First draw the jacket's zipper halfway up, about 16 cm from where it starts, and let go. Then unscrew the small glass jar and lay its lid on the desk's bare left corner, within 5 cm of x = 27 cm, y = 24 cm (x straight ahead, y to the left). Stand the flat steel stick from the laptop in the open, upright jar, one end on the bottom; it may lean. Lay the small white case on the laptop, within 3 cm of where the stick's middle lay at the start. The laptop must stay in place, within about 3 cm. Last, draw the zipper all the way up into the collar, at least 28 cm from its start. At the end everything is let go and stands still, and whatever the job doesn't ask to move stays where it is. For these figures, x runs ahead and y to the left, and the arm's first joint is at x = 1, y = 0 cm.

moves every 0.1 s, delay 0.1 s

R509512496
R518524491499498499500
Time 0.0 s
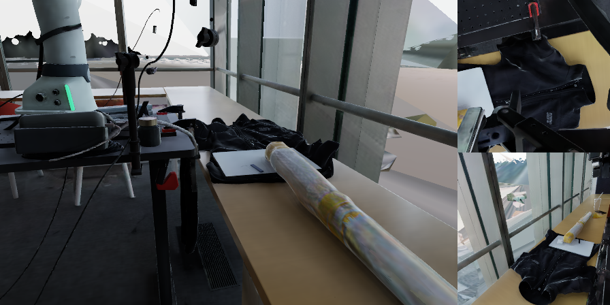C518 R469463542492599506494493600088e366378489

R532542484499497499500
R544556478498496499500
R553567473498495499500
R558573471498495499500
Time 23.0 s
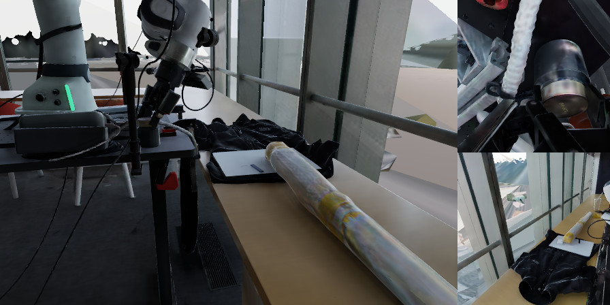C518 R446544450461587470563501422048e416386491

R509496511
R510496513
R509497514
R507498511
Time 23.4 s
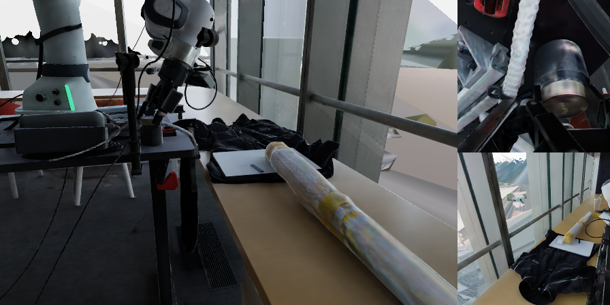C518 R448544451461587470562501422048e416386491

R506500510
R506501510
R505501508
R504502507
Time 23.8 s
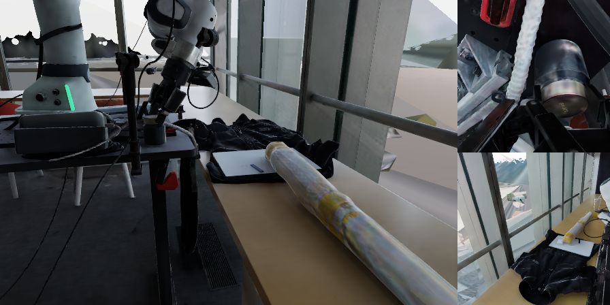C518 R450543453461587470562501422048e416386492

R503503505e504503510
R502502505e504502510
R502502504
R502501502
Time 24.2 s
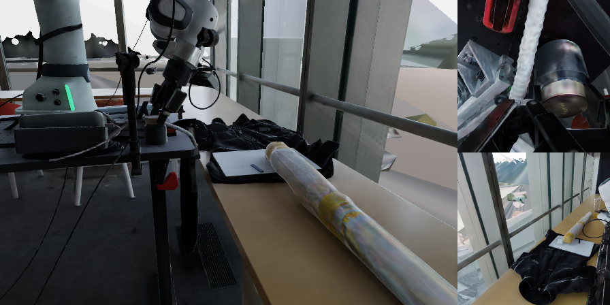C518 R451544454461587470561501421048e417387493

hold
hold
hold
hold
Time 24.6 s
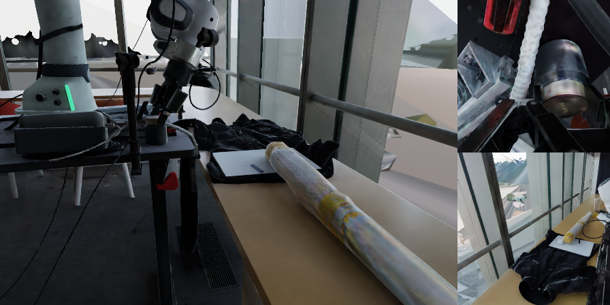C518 R451544454461587470562501421048e418387494

hold
hold
hold
hold
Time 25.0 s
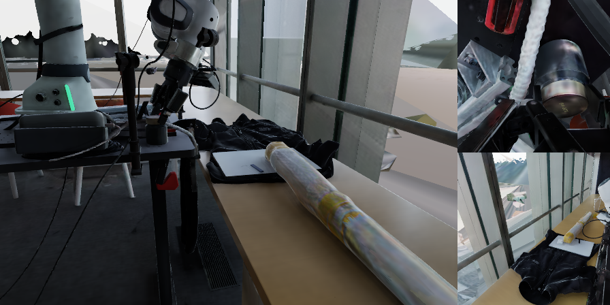C518 R451544455461587470563502422048e418387495

hold
R500501500500500499514
R500501500500500499513
R500501500500500500513
R499501500500500500507
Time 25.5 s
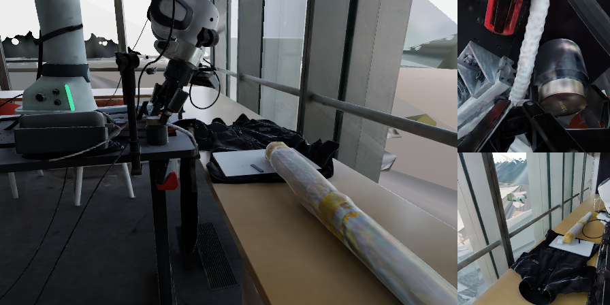C518 R451544455461587470563501422057e418387495

hold
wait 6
R500500501502503496500
R500499501504505493500
R500498501507509488500
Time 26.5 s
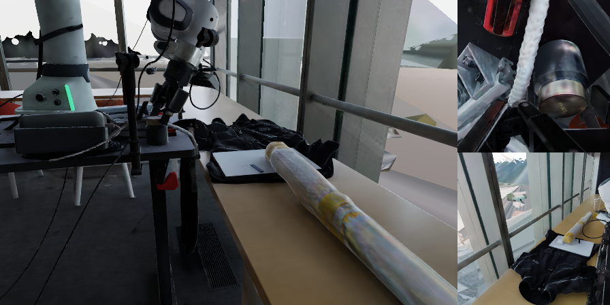C518 R452545455462588471562501422060e418387494

R499496501509512485500
R499494502510514483500
R499492503511515482500
R499492505512514482500
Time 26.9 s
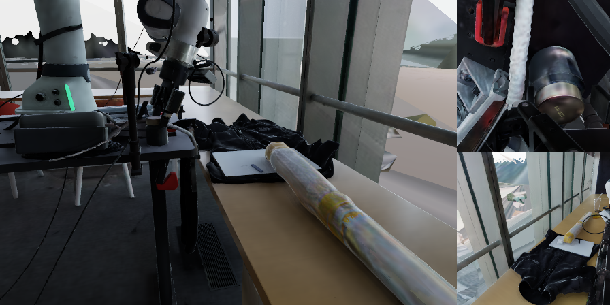C518 R452546454472594480554498416060e415386491

R500492505512514481500
R500492505511513482500
R500492505511513483500
R500492507509511485500
